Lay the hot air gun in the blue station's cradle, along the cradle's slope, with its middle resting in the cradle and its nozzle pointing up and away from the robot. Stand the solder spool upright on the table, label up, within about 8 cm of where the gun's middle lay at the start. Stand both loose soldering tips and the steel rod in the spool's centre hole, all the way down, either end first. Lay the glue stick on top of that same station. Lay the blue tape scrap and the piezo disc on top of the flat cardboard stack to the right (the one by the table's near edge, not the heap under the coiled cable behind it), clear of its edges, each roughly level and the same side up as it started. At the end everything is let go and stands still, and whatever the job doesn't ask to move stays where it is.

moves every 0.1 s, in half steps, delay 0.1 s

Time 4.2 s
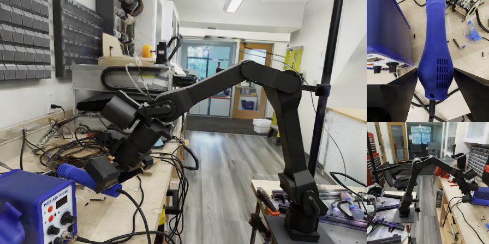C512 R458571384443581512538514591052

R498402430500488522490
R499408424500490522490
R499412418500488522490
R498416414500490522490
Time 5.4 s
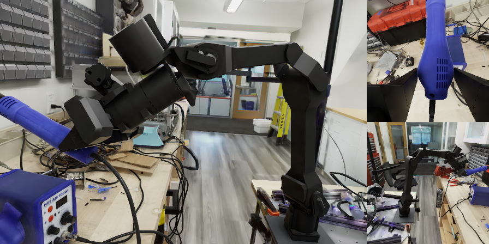C512 R457536347419558499515522596052

R500494500
R500496500
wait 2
R493512493
R476548476
R458594460
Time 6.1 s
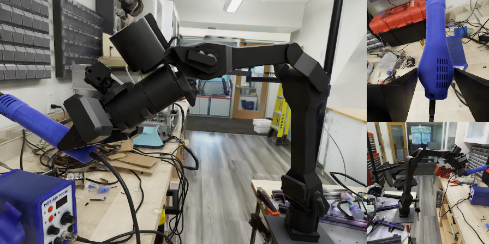C512 R456536346418557499515523596052

R453632450
R459640451
R472620460
R486580475
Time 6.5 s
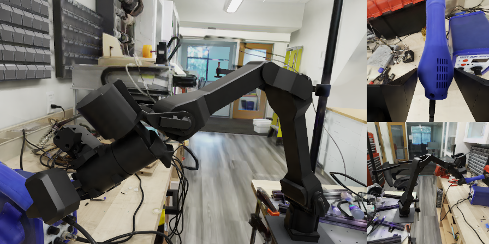C512 R448561337418558499515522596052

R497534490
R500508500
hold
hold
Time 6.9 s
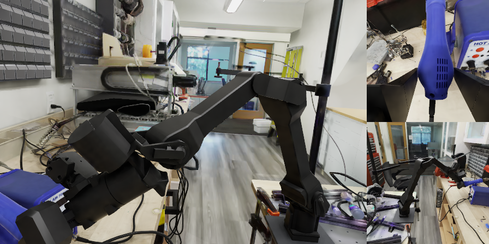C512 R447568335418558499515522596052

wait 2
R501508506
R503520510502500502490
R503522510
R505524508502498504490
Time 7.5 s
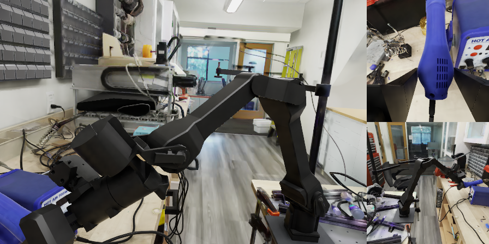C512 R447570336418557500515522596052

R503522506
R502522504502498504490
R500520504
R500522500
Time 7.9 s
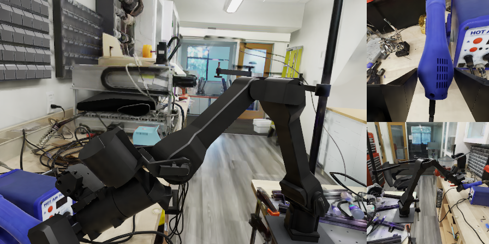C512 R448575337416555499513521597052

R500520500
R500520498
R500520500
R500520500
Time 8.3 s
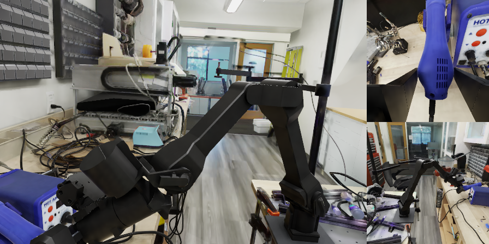C512 R448578338416555500513521597052

R502514500500500500522
R500506498500500500522
R500502498500500500520
hold
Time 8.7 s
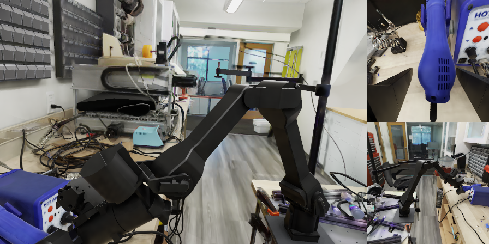C512 R448580338416554500513521597072

R502504500
hold
R502506500
hold
R515460509
R530416517
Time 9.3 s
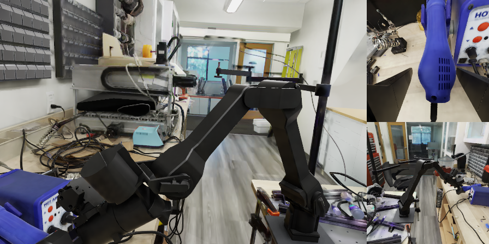C512 R448579338416554500514521597071

R528398526501498492472
R525406532505496484472
R528420544505496471484
R535426553507496465506
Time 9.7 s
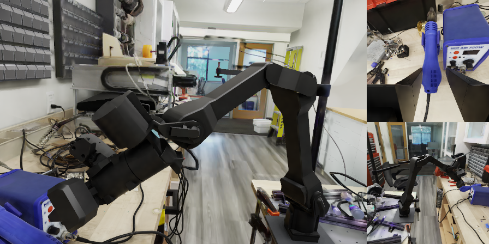C512 R454559344422563500514518597044

R523456536504498478500
R507484511501498494500
hold
hold
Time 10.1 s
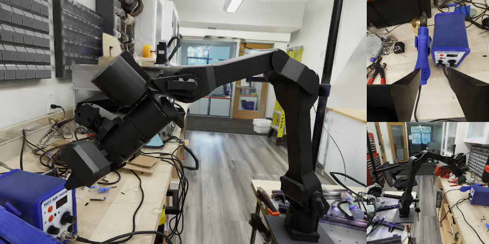C512 R457552349429570500515515598043

hold
hold
R502512518502500496500
R510544563509500485500
R527584618516498472500
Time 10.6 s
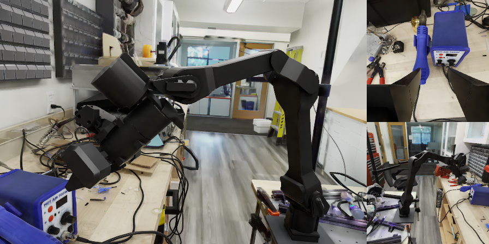C512 R457554352430572501515513598043

R551610660519496462500
R576622672514496457500
R599620662508496455500
R609604635500496460500
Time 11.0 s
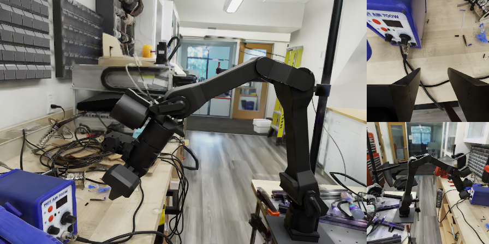C512 R472578387455589508515498599043

R599578595497494468500
R565548552496496480500
R528518520497498492500
R504502502
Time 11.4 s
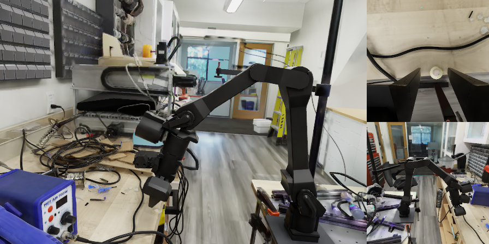C512 R486589400469595505512499599043

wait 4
R502504502
R502510504500496500500
R504514504
R502508502
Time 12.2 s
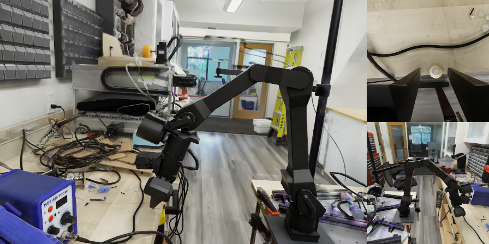C512 R486589400468595504510499599043

R502508502500498500500
R502510502500496500500
R502510500
R502508500500496500500
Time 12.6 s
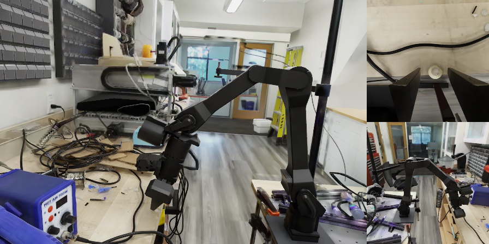C512 R486591400468595504508499600043

R502506502
R502506500
R502510500
R502512498
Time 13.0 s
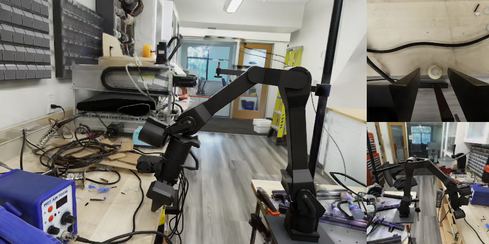C512 R487592401468595503507499600043

R500508500
R500506500
R502510500
R500510500
